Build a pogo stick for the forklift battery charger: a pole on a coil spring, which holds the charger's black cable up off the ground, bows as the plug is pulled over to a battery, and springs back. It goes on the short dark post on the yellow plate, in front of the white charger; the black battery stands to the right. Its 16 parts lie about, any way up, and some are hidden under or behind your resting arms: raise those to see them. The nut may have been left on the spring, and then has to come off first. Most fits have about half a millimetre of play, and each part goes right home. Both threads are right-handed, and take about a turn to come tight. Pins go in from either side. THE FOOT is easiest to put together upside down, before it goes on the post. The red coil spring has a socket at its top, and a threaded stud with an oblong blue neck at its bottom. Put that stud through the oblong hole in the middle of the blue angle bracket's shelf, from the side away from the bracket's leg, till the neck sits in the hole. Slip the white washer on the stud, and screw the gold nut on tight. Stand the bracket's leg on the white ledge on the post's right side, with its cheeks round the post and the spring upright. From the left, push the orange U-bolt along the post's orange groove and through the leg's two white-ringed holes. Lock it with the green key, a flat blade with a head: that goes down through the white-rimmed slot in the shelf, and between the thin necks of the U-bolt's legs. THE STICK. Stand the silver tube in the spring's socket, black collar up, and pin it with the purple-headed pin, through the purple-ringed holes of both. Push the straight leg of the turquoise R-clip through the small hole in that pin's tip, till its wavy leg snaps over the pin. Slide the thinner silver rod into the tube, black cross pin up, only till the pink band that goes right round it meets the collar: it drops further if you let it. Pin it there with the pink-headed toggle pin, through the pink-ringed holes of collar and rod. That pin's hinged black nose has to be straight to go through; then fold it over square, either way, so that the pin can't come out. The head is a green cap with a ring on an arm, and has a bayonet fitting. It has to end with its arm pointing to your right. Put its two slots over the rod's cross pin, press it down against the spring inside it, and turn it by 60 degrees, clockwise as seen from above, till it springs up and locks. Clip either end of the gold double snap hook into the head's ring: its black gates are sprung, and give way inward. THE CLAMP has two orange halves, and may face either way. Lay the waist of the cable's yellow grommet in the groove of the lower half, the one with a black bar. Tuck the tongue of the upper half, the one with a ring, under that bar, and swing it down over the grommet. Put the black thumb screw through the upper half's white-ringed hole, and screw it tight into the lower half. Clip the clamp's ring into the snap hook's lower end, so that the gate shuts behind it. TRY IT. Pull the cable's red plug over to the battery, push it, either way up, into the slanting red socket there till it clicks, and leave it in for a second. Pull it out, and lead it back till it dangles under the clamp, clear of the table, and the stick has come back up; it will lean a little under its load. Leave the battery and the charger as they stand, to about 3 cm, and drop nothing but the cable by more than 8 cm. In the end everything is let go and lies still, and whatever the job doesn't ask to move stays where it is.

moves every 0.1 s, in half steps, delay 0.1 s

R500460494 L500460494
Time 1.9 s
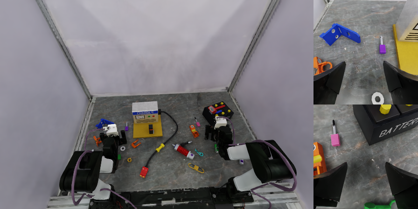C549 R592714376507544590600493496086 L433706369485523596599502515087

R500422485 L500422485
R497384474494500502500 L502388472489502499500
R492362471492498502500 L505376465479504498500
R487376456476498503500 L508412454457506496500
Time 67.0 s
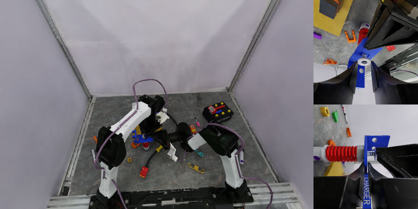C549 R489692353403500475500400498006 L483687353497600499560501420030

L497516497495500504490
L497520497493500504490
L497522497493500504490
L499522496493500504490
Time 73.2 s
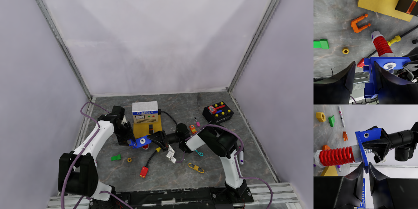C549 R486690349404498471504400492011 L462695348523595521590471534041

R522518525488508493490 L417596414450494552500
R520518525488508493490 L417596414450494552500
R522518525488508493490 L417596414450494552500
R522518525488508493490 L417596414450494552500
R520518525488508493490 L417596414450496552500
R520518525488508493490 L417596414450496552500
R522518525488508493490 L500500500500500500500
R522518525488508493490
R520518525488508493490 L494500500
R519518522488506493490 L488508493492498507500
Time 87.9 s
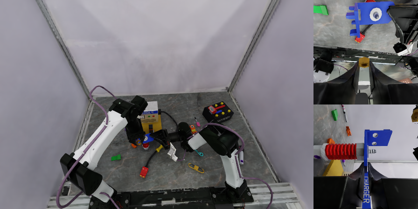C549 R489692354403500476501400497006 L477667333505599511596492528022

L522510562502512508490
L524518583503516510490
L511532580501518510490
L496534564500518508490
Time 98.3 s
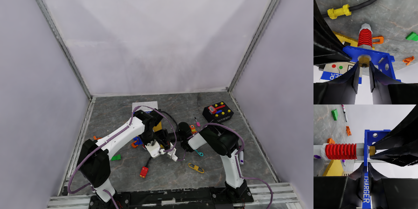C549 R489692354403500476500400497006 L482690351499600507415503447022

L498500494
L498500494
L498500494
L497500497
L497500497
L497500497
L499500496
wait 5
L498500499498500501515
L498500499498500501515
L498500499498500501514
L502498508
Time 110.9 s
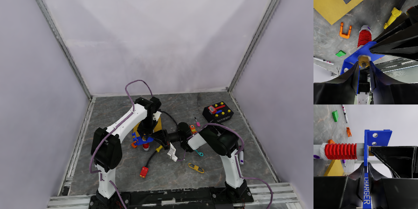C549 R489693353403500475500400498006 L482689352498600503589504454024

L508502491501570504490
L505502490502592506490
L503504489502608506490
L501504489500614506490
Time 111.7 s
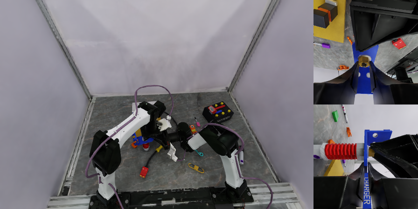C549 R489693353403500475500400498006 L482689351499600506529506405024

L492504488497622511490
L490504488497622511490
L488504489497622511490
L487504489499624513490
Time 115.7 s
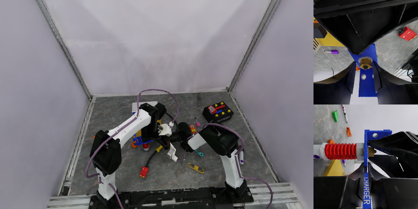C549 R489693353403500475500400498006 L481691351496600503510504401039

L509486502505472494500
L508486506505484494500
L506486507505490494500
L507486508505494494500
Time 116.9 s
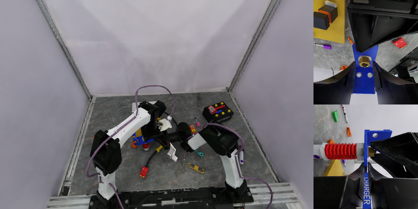C549 R489693353403500475500400498006 L482689351498600505533505406039

L499502498501502502461
L500502500501502502461
L500502500501502502475
L496502501501502502476
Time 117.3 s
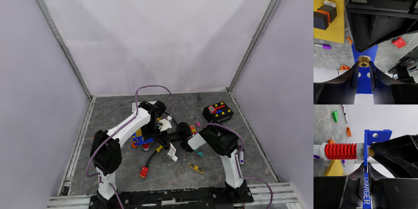C549 R489693353403500475500400498006 L483689351499600504533505406025

L496502501501502502476
L496502499501502502476
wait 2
L498502494501512502490
L498502492499522502490
L497502490499538502490
L497502490499552504490
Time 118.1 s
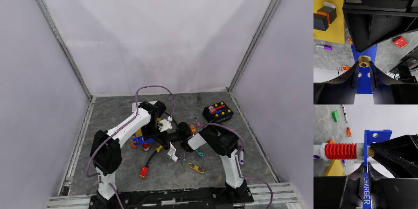C549 R489693353403500475500400498006 L483689351498600504528505404025

L495502491499560504490
L495504491499566504490
L496504493499568504490
L494504493499568504490
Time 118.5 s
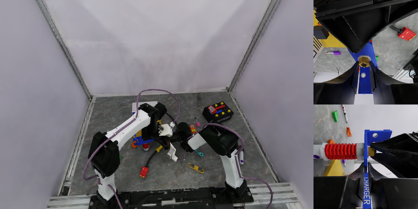C549 R489693353403500475500400498006 L483689351499600505502505400025

L495504497499568504490
L496504499499568504490
L498504501499552504490
L496504499499534504490
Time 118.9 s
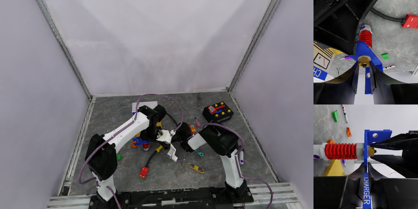C549 R489693353403500475500400498006 L483689350500600505475505403025

L494504500499520504490
L494504500501514504490
L494502500501510504490
L494504500501508504490
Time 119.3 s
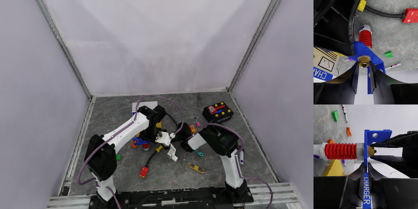C549 R489693353403500475500400498006 L483689350500600504464504407025

L494502500501506504490
L494502500
L494502500
L496502499
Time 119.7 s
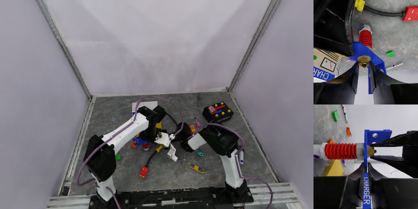C549 R489693353403500475500400498006 L483689350500600504460504408025

L496502499
L496502499
L496502501
L496502501
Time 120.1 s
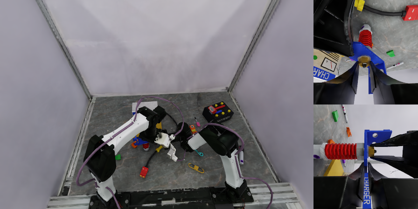C549 R489693353403500475500400498006 L483689350499600505459504409025

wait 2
L498502499500508500490
L497502497500518500490
L496502495499534502490
L495502497499548502490
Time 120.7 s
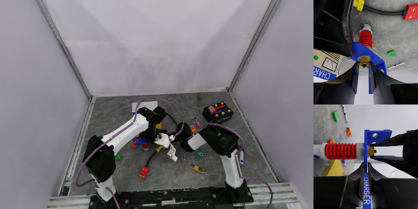C549 R489693353403500475500400498006 L482690350500600506456505410025

L495502497499556504490
L495502497499560504490
L495502497497560505490
L495502497497562505490
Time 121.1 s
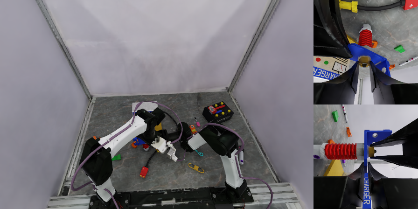C549 R489692353403500475500400498006 L482690350500600507436505423025

L496502499497562505490
L498502501497566505490
L501502502496550501490
L504502499496536501490
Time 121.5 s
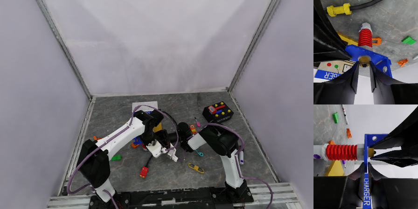C549 R489693353403500474500400498006 L481690350499600507421503439025

R501500504 L506502498496522499490
R499500504 L507502496495516497490
R501500504 L507502496495512497490
R501500504 L507502496494510495490
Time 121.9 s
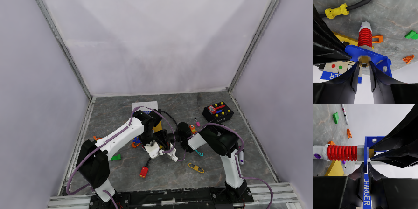C549 R489693352403500474500400498006 L481689350498600507414502449025

R499500504 L507502494494508495490
R499500504 L507502494494506495490
L507502494497504497490
L507502494
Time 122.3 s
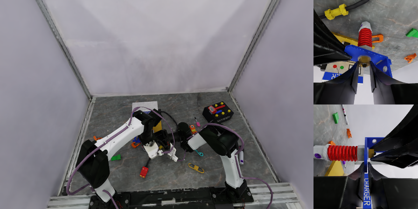C549 R489693352403500474500400498006 L481689351498600507413502451025

L507502494
L507502494
L507502494
R500500506500500500495 L506502492
R501498510500496500495 L505502490
R500498515500494500495 L506502486
R499498519500490500495 L506502486
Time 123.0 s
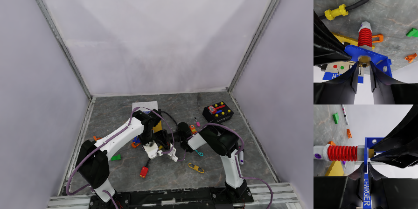C549 R489693352404500473500400498006 L481690350498600507412502452025

R500498523502490501495 L504502486
R501498527502490501495 L506502484
R502498529502490501495 L506502484
R503498530500492500495 L506502486
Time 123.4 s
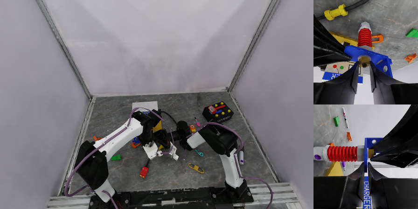C549 R488693352405500467501400498006 L480690350499600508412503452025

R503498530 L506502486
R504498528 L506502484494500500490
R504498528 L506502484494500500490
R504498528 L506500484494500500490
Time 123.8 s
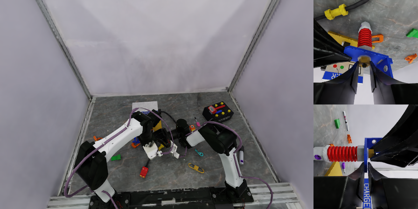C549 R488693353407500463501400498006 L480690350499600509412503452025

R501498527 L506502484494498500490
R502498529 L504500486494498500490
R500498529 L502500487494498500490
R500498529500506500495 L503500489
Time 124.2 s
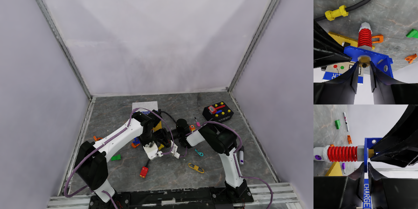C549 R488693353407500462501400498006 L481690350499600508412503452025

R500498529500506500495 L503500489
R500498529500506500495 L503500489
R500498529500506500495 L501500489
R501498531500508500495 L501500489
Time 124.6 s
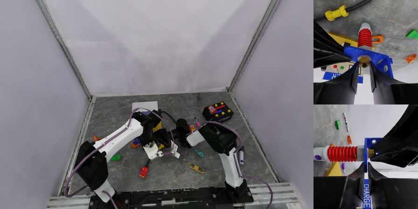C549 R489693352408500462501400498006 L481690350499600508412503452025

R499498532500508500495 L502500491
R499498532500508500495 L502500491
R499498532498508501495 L500500494
R499498534498510501495 L500500494
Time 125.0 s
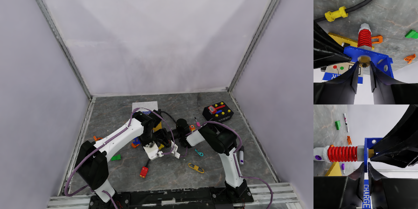C549 R489693352408500461501400497006 L481690349498600507413502452025

R499498534498510499495 L500500494
R499498534498510499495 L501500496
R499498534498510499495 L501500496
R499498534498510499495 L501500496
R499498534498510499495
R499498534498510499495
R500498535498510499495
R500498535498510499495
R500498535498510499495
R500498527498508499495
R499500519498506499495
R499500511498504499495 L501500498499500498514
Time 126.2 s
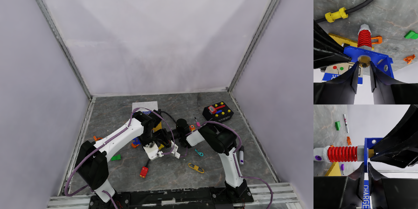C549 R489693352408500460502400496006 L481690349498600506413502451025

R499500504500502500495 L501500498499500498514
R499500504 L499458498499500498514
L494408529515496500500
L508382550523478493500
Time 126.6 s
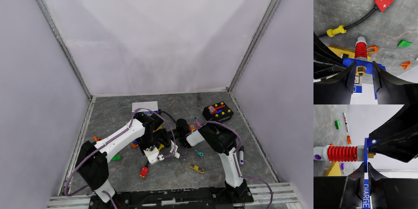C549 R489693353408500461502400496006 L482689340500600493411497454038

L525382551525462485500
L521412536519448480505
L514436527514440477505
L496446528516434475505
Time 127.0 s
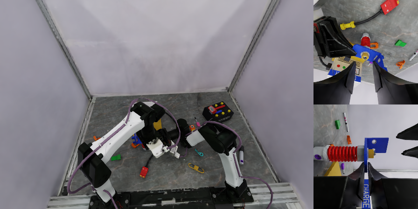C549 R489693353408500461502400496006 L487674339509599492418503443041

L485442535519430472500
L465442539524428468500
L450440542527428465500
L431454541525428466505
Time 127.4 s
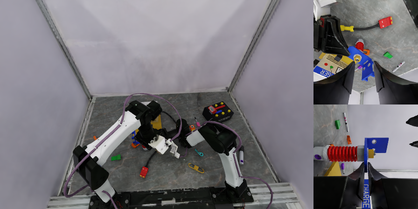C549 R489693353408500461502400496006 L486670334521597488438504422043

L425468544525430466505
L421486550524430468506
L416494555526432468500
R511484501 L411504561527432469500
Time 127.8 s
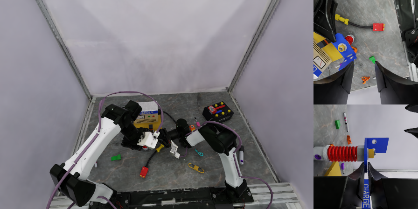C549 R489693353408500461502400496006 L475667330536593492463506407048

R521466502 L407510566527434471500
R532450501496500499495 L406524571528436473505
R542434502493500498495 L403536574528438475505
R559426502479502493495 L404550578527440478506
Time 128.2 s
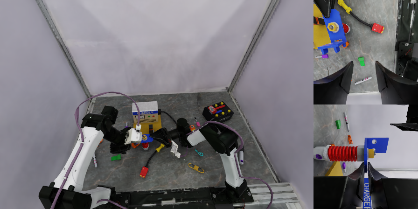C549 R490692353407501463499400500006 L461672328553584503503502400053

R566414498468502490495 L403560582528442482500
R566408491462502490495 L409574589529446485500
R560402485460500493495 L410588593530446489500
R552398479463498496495 L421602600529446492500
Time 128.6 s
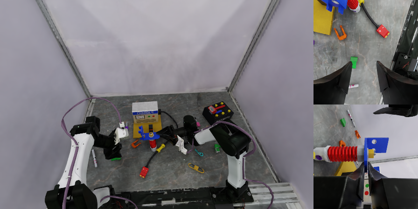C549 R500692356405504471488405527006 L452683330565574517533492406056

R548390478468498499495 L427612607527444494500
R547390476469496501495 L443610614525448499500
R545392475470496503495 L453602618526452505500
R542400473470496503495 L462566613531462514500
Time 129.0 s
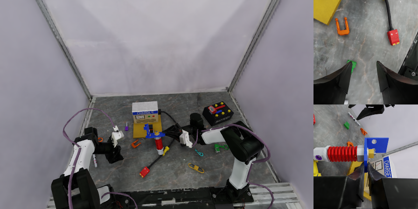C549 R508688357403505477482420557006 L450701334569567528552481417057

R539406468470496503495 L467538608535472519500
R534408467470494503495 L473514600536480523500
R532408468470496504495 L473508593534482524500
R531410470470496504495 L476512582529482523500
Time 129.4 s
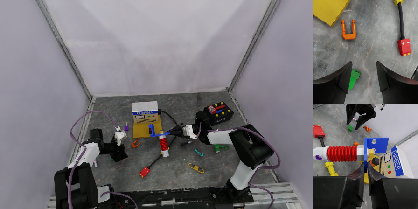C549 R515685356402505482483442580006 L453709340569564534558481421057

R529416471468496505495 L477514578526482524500
R525418472468496505495 L475514578526482526500
R523420472468498505495 L473514581527482528500
R521424473470498504495 L473514581529480527500
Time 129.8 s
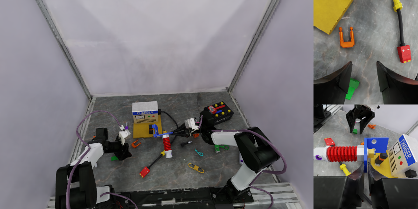C549 R519684355401504487486471595006 L458710342570563534557480420057

R520426475471500506495 L473514581529480527500
R517428480469500507495 L474514582528478525500
R514434483469500507495 L475510586530478525500
R511432488471502508495 L476510588530478525500
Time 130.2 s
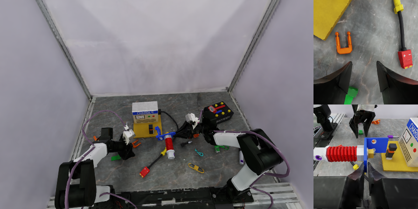C549 R522685353401505491491503600006 L463713343569564532556479420057

R507434490474502510495 L477508588532478524500
R506438492474502510495 L469502586532478524500
R505442494472502510495 L461496582534478524500
R502446501472502512495 L452492580533478522500
